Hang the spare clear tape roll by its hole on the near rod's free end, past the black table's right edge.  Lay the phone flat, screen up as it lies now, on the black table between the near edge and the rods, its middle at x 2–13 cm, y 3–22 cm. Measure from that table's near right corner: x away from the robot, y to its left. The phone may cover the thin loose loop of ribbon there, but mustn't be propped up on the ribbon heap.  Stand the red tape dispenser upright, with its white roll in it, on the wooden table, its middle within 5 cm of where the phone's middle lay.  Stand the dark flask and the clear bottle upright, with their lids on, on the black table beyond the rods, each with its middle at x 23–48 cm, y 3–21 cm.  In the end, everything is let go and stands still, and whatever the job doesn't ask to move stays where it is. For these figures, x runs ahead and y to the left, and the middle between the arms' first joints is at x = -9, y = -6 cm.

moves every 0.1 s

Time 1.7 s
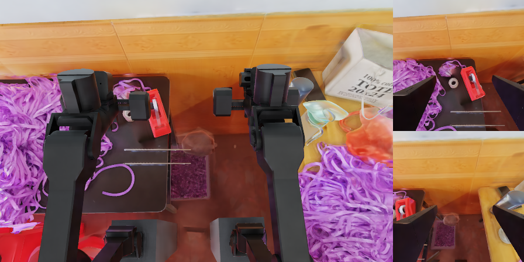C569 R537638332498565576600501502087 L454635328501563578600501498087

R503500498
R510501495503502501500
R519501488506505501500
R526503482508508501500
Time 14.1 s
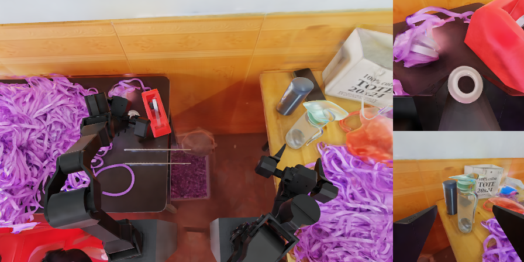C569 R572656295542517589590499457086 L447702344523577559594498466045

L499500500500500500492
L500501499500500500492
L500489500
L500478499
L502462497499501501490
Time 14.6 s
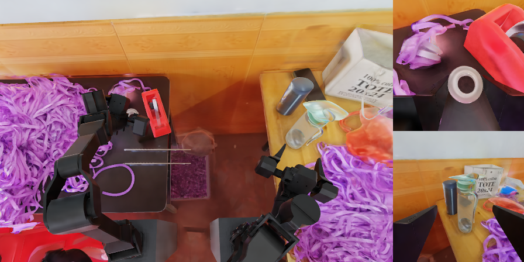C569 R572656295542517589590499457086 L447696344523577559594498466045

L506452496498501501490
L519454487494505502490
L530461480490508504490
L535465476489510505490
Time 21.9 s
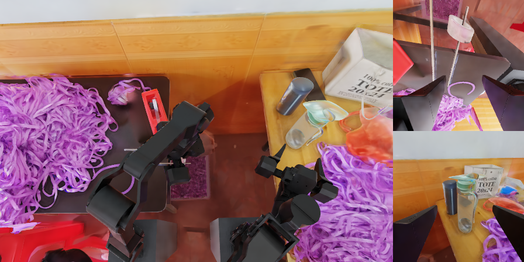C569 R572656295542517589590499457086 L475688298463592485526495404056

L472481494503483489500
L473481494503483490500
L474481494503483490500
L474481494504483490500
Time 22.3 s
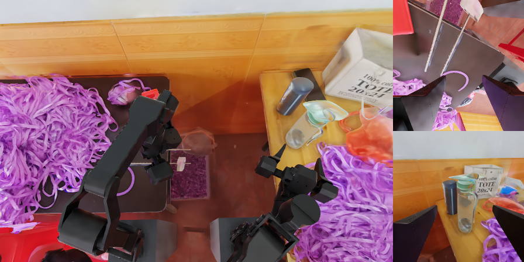C569 R572656295542517589590499457086 L465680296481597483548494412056

L475482495505483491500
L476483495506483492500
L476482496506482492500
L475482496506482492500
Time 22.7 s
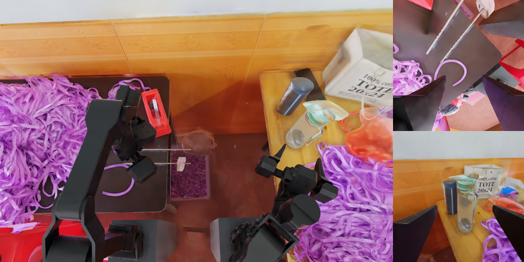C569 R572656295542517589590499457086 L455673294495599488567494426056

L475482496507483493500
L476482496508483493500
L477482496508483494500
L476482497508483494500
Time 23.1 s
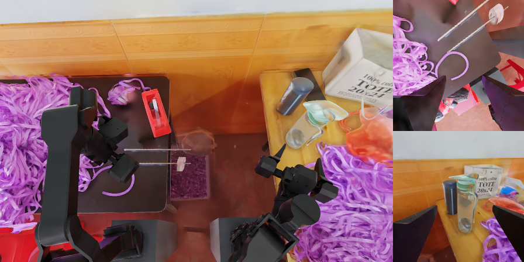C569 R572656295542517589590499457086 L445666292506600498583494444056

L475482497508483495500
L475482496509483496500
L474481496510483496500
L473480496510483497500
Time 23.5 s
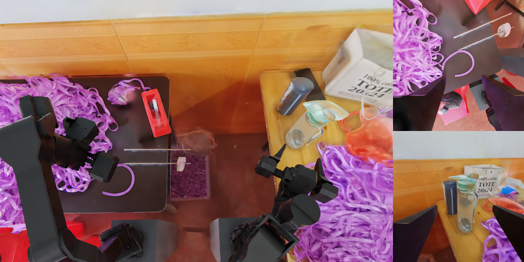C569 R572656295542517589590499457086 L435658291511599513593494465056

L473479497511483497500
L472479497511483498500
L471479496512484499500
L469477496512485500500
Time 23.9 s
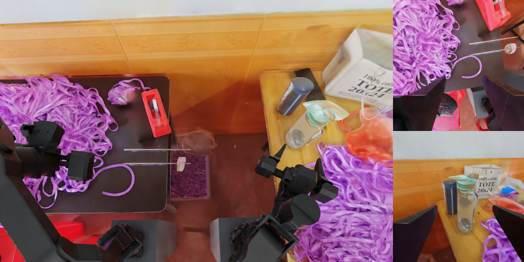C569 R572656295542517589590499457086 L423650290508595530599496487056

L467475496512485501500
L470478496511487502500
L475482497510489502500
L487490499506495501500
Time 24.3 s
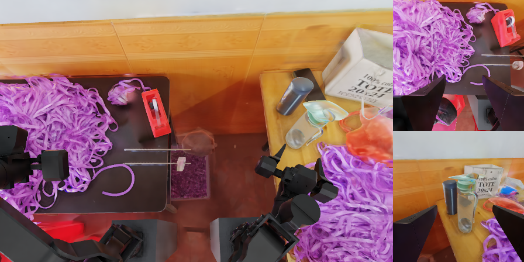C569 R572656295542517589590499457086 L413643289500590544600498504056

L496496500
hold
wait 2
R501501500
R503503503
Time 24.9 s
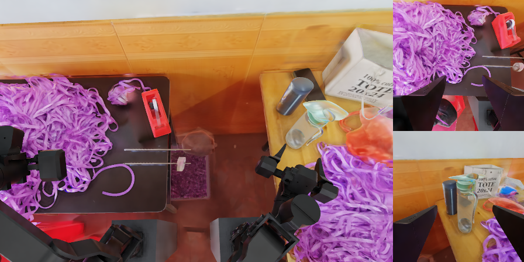C569 R572656296542517589590498457086 L412642289500589545600498504056

R507505507
R510507510
R512510512
R512513514
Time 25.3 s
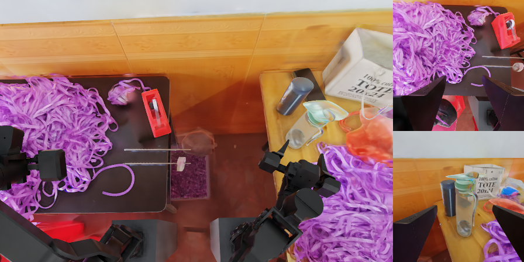C569 R576659300542516589591498458086 L412642289500589545600498504056

R513516513500501500500
R512517512
R511520511
R509519509
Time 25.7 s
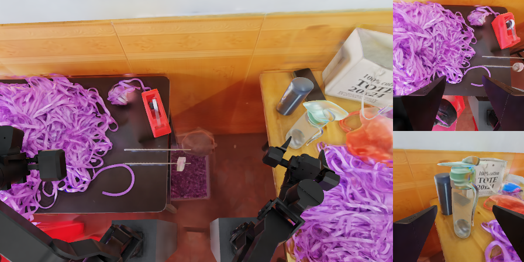C569 R581667304543518588590498456086 L412642289500589545600498504056

R507519507
R504518506
R502515504
R501513502
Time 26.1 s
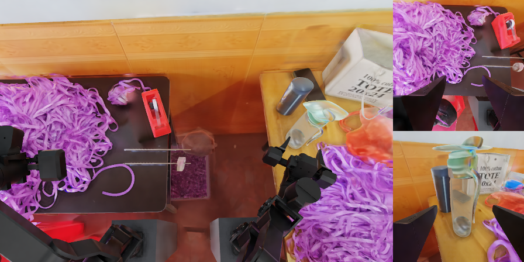C569 R582673306543518589590498457086 L412642289500589545600498504056

R501510501
R501506500501501500500
R500503500
hold
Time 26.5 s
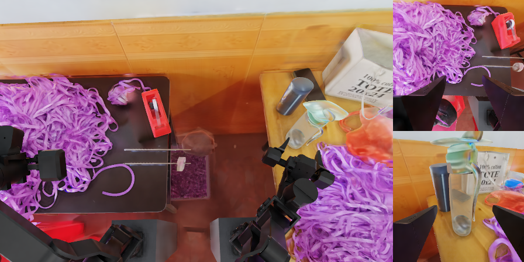C569 R582675306544517588590499456086 L412642289500589545600498504056

hold
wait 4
R502502505
R504502511
R506502513
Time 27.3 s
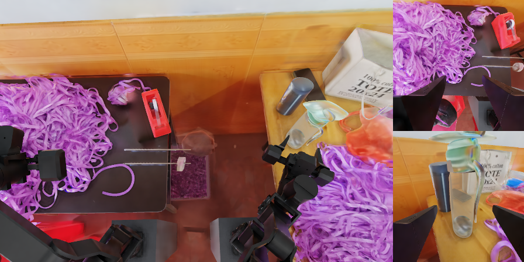C569 R583676309543517588590499456086 L412642289500589545600498504056

R506503513500499499500
R506503513
R505503514
R506504513
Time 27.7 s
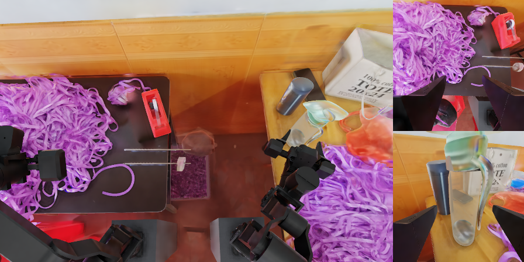C569 R585678314542517589590498457086 L412642289500589545600498504056

R507503513
R507503513
R507503513
R507504513
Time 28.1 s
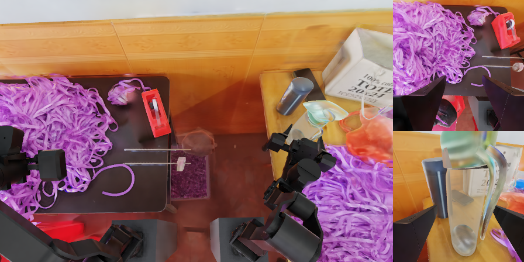C569 R588679319542517589590498457086 L412642289500589545600498504056

R507503513
R506504512
R505502510
R504502508
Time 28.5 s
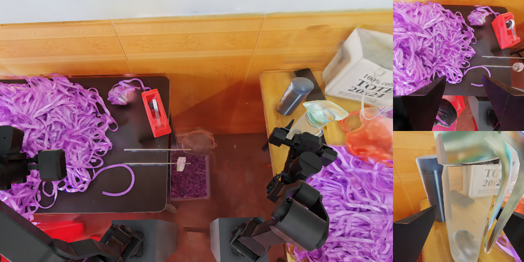C569 R590681324543517589590498457086 L412642289500589545600498504056

R502502505500500500460
R501500502500500500460
R500500500500500500467
R500499500500500500485
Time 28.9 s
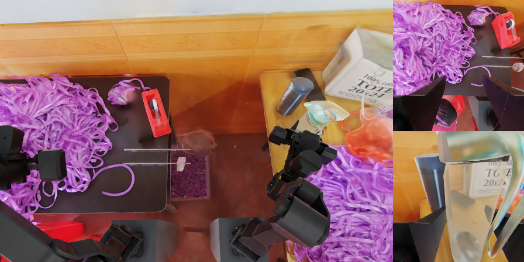C569 R591681325542518589590498457053 L412642289500589545600498504056

R500500500500500500486
R500500499500500500486
R500500500500500500486
R500487500
R500476500
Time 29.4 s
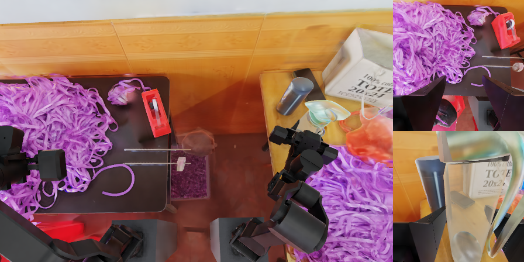C569 R591679324542518589590498457053 L412642289500589545600498504056

R497461500501499500490
R492451500501498500490
R477452502500494500490
R464458503500490500490
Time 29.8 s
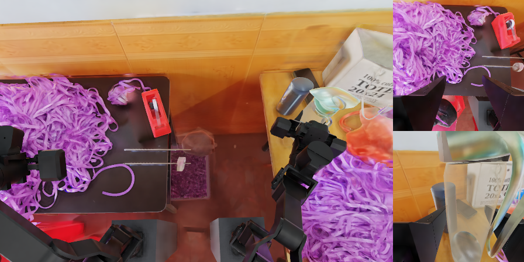C569 R585662325538518591592499462053 L412642289500589545600498504056

R458461504500488499490
R458460504501488499490
R463463503501489500490
R467468502500490500490
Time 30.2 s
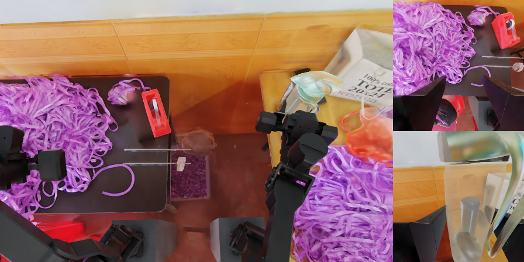C569 R569648327523518596597499477053 L412642289500589545600498504056

R482481501500495500490
R493493501
hold
hold
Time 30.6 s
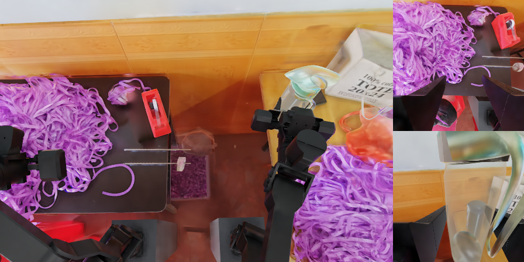C569 R566645327520518596598499480053 L412642289500589545600498504056

hold
R497498503501499500490
R489496510501496500490
R477492521501491499490
R463491531500486500490
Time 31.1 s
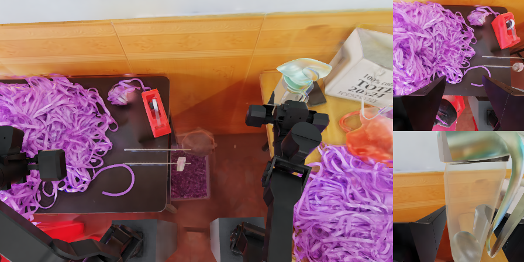C569 R560643333512518598599499488053 L412642289500589545600498504056

R450489538501483500490
R436490543501480500490
R422491544500477500490
R408493541500475500490
